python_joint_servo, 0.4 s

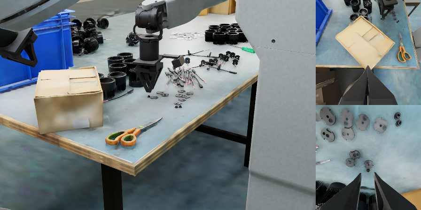R joints -53 -37 90 99 46 37 69, 454 -56 33, 0 0 -100, -26 97 0, 28. L joints 31 63 -45 -93 20 12 67, 542 285 182, 2 -64 -77, -100 -4 0, 0. Camera -167 820 426, 52 -76 -39, -83 -56 0
right.servo_j([-0.929, -0.652, 1.570, 1.726, 0.808, 0.638, 1.210])
right.gripper.move(0.028)
left.servo_j([0.544, 1.093, -0.785, -1.625, 0.342, 0.212, 1.173])
left.gripper.move(0.000)

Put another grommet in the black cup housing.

right.servo_j([-0.922, -0.649, 1.570, 1.716, 0.824, 0.629, 1.195])
right.gripper.move(0.029)
